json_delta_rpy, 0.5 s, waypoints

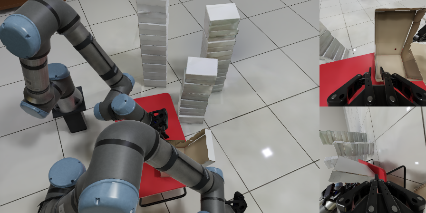R 472 -366 47, 1 88 -48, -14 -48 -87, 1. L 393 -155 73, 50 -16 -85, -30 -96 0, 32. Camera 189 -703 1088, 18 57 -80, 95 -31 0

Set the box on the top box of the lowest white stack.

{"right": {"grip": 0.00}, "left": {"position": {"x": 8.5, "y": -2.4, "z": -11.4}, "rotation": {"roll": -0.1, "pitch": -0.1, "yaw": 0.1}, "grip": 0.36}}
